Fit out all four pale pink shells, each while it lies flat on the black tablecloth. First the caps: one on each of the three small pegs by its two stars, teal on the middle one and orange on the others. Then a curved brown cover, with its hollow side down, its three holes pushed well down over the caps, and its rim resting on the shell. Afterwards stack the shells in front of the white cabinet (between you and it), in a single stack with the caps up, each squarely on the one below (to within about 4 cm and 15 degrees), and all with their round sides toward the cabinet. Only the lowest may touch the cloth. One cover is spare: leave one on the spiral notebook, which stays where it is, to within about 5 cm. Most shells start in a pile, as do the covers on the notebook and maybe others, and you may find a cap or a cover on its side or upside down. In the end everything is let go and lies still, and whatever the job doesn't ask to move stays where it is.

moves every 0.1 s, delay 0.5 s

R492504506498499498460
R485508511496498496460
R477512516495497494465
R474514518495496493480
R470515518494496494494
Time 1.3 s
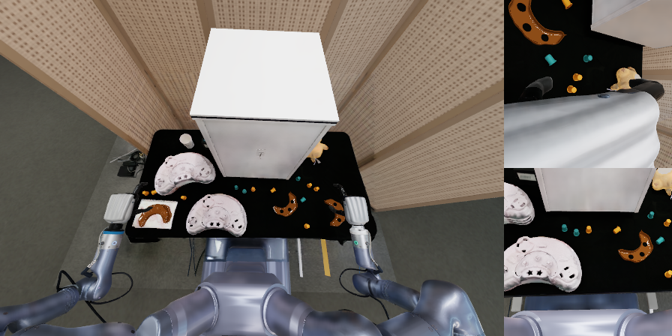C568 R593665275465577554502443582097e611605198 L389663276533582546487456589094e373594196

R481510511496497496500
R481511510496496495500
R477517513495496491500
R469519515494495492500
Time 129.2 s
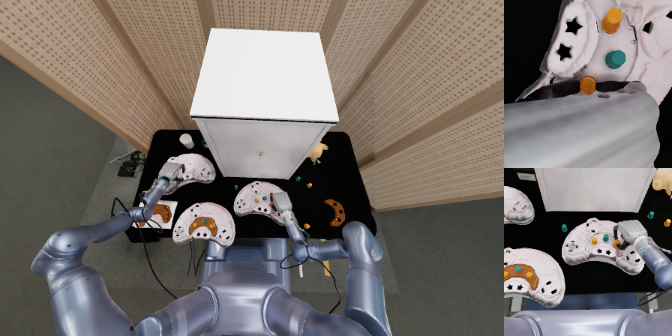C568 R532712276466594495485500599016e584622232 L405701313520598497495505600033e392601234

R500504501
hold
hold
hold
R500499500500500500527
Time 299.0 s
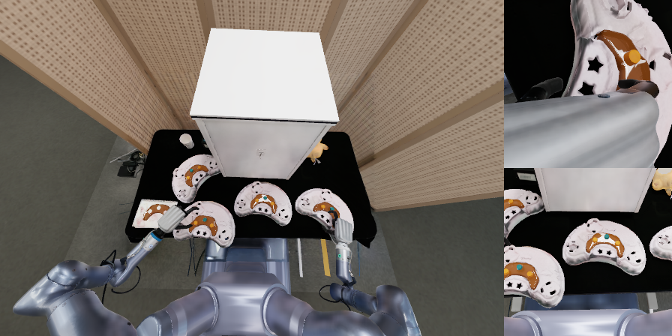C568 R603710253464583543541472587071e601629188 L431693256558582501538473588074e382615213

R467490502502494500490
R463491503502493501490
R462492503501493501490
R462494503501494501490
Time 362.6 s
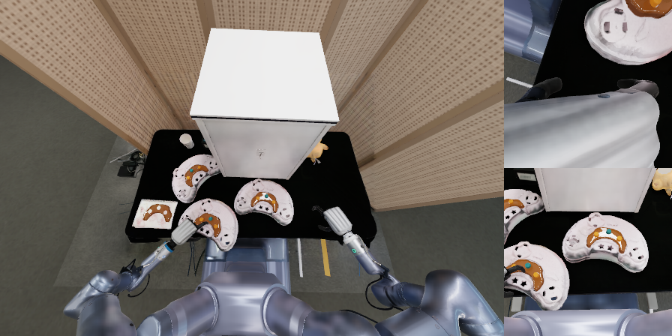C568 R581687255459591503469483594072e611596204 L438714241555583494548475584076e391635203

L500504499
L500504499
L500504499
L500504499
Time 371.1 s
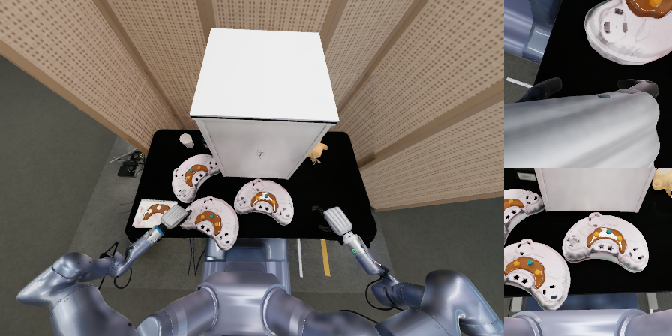C568 R581687255459591503469483594072e611596204 L415716257520597490546500589000e384613218

L499501489
L499501492
L499501496
hold
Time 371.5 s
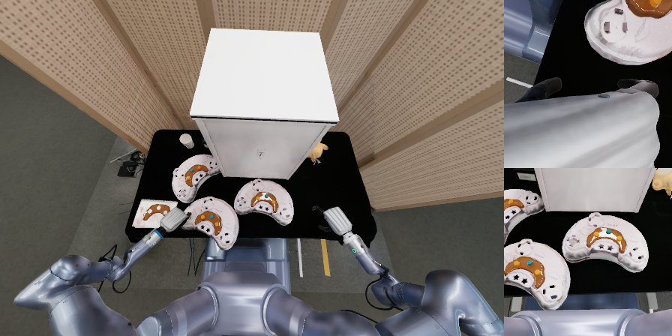C568 R581687255459591503469483594072e611596204 L415716254520597490546500589000e383614216

hold
hold
hold
hold
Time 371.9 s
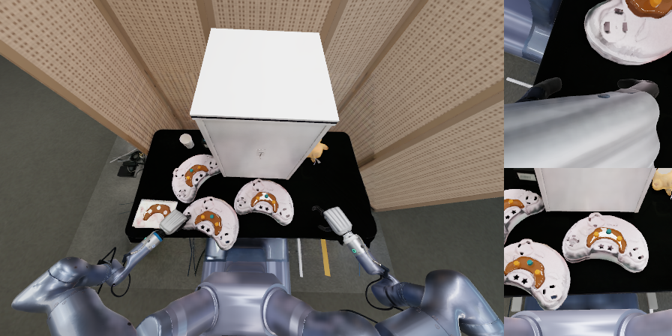C568 R581687255459591503469483594072e611596204 L415716251520597489546500589000e382614215

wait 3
L499499507
L499498512
L498497515
L499498510
L500500509
L500502509
L501502510
L502502508
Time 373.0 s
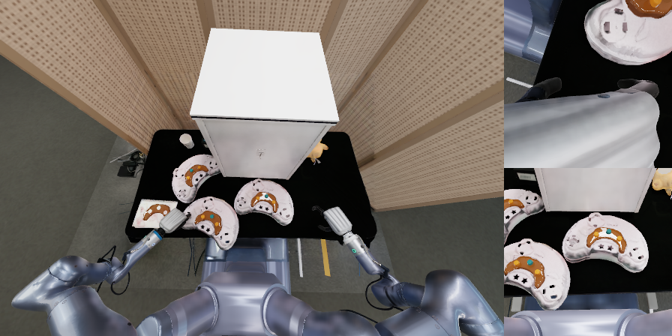C568 R581687255459591503469483594072e611596204 L414715253520597489546501589000e383613216

L502503505
L501506503
L501506501
L501505500
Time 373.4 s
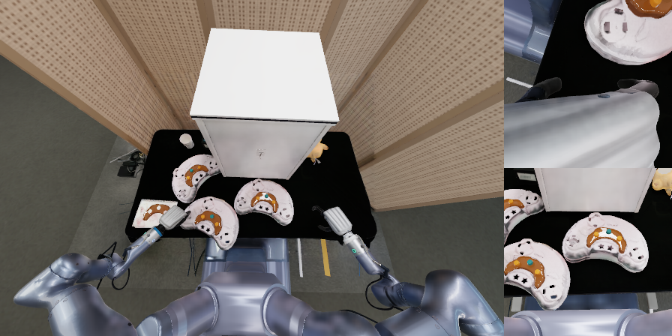C568 R581687255459591503469483594072e611596204 L414715257520597489546501589000e383613218

L501505500
L501505500
L501505500
L501505500
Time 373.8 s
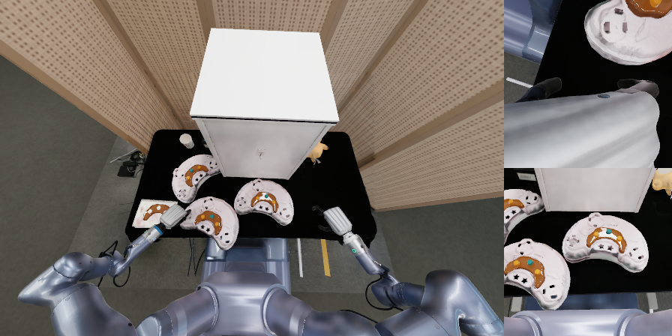C568 R581687255459591503469483594072e611596204 L414716258520597490546499589000e384614218

L501505500
L501505500
L501505500
L501505500
L501505500
L501505500
L501505500
L501504500
L501502499
L501502496
L501503492
L501503487
L501503483
L500503479
L500503477
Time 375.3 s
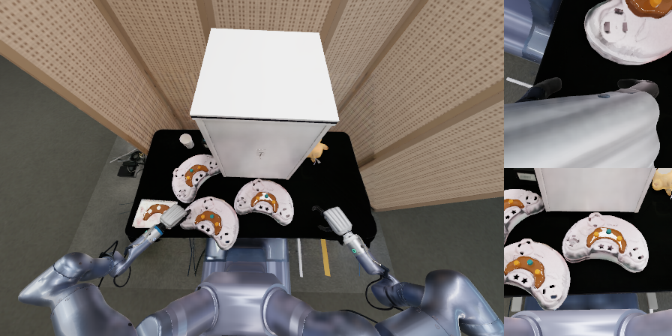C568 R581687255459591503469483594072e611596204 L414716258520597490546499589000e384614218

L500503477
L500502478
L500500489
L501500491
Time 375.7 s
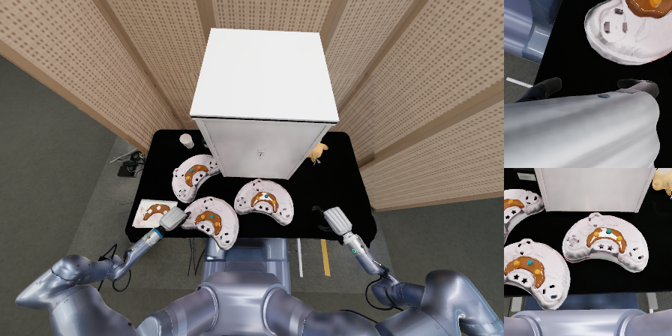C568 R581687255459591503469483594072e611596204 L414716254520598491546499589000e383614216

L501499490
L500500489
L500500492
L500500493
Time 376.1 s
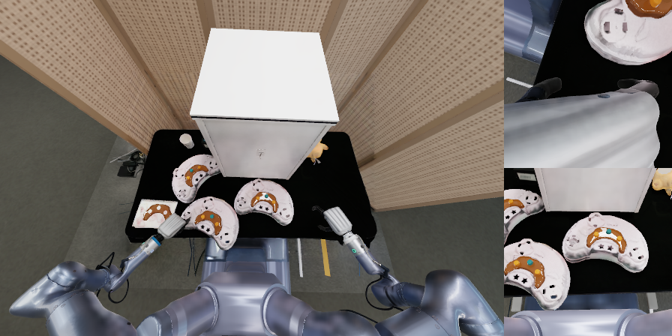C568 R581687255459591503469483594073e611596204 L414717246520597489546501589000e382615212

L500500492
L501500493
L501500494
L502499495
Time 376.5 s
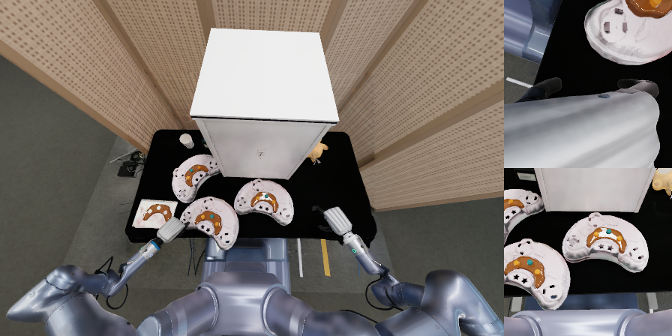C568 R581687255459591503469483594073e611596204 L414717242520597489546501589000e381615210

L502500497
hold
hold
hold
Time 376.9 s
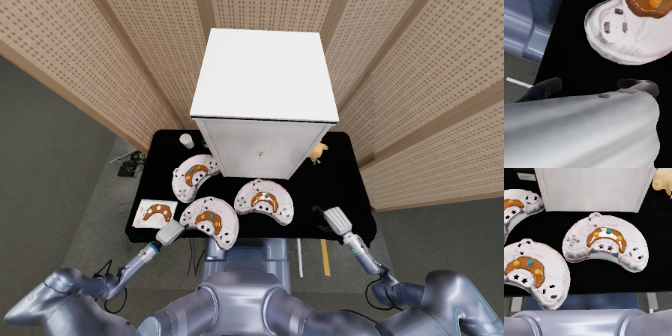C568 R581687255459591503469483594073e611596204 L413717239519597489546501589000e380615209

L500490498500500500540
L500480497500500500540
L502482501503500498540
L504489505505501497540
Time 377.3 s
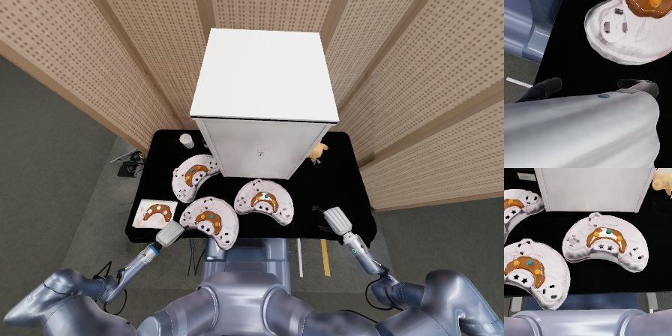C568 R581687255459591503469483594073e611596204 L414716238520597489546501589000e380615208

L516492503509502493537
L527490504513502489520
L535494503513502489508
L534498506512501492500
L531500506509501493500
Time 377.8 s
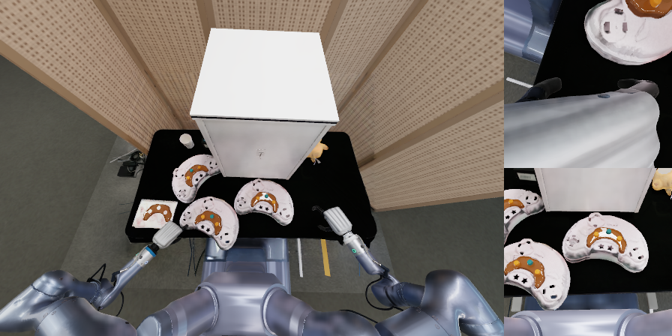C568 R581687255459591503469483594073e611596204 L414711238521597491546498589051e379613208

L519500504505500495500
L515502504504500498500
L514504505504500499500
L514504504503500498500
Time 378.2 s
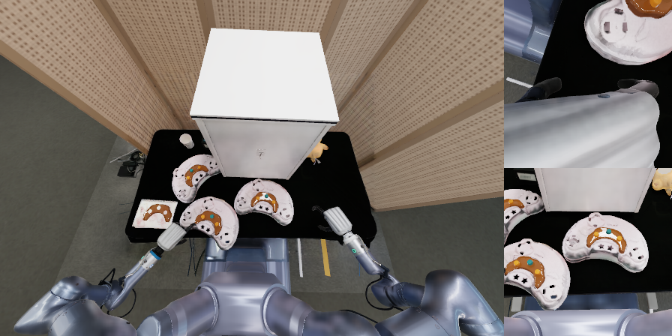C568 R581687255459591503469483594073e611596204 L424708240533594507547477585077e382622203

L511503503503500498500
L509503503
L508503503502500499500
L507503503
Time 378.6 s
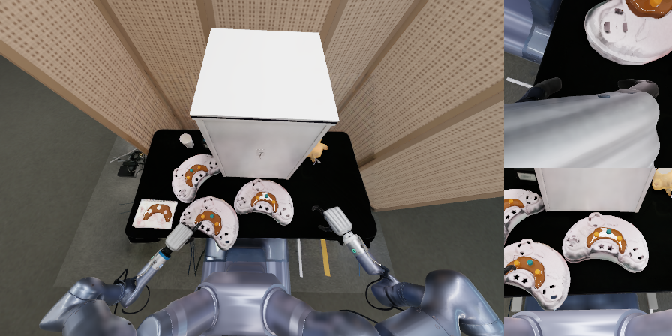C568 R581687255459591503469483594073e611596204 L433709241538592514547468582077e386629200

L505501502
L503503501
L502506501
L501506501
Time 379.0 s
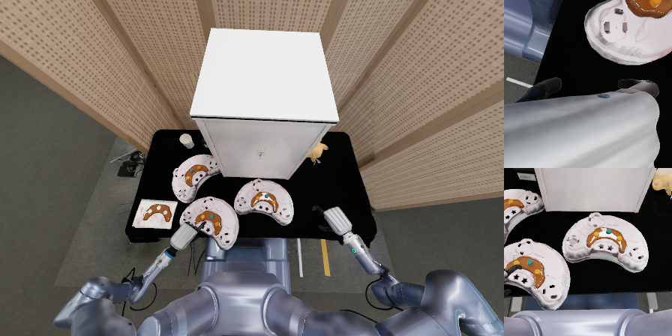C568 R581687255459591503469483594073e611596204 L437710242540590517546464581077e389633199

L500503501
hold
hold
hold
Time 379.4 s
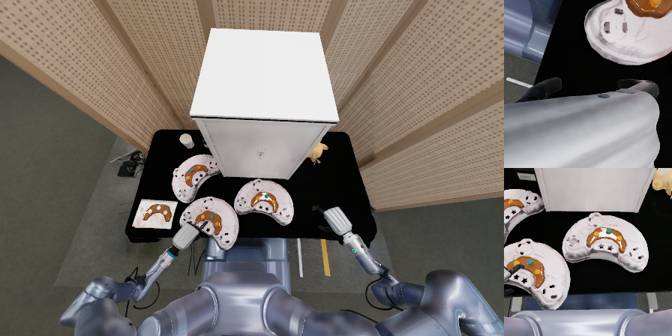C568 R581687255459591503469483594073e611596204 L439711243540590518546463581077e390635199

L501501503501500499500
L500503506
L500504504
L500506502
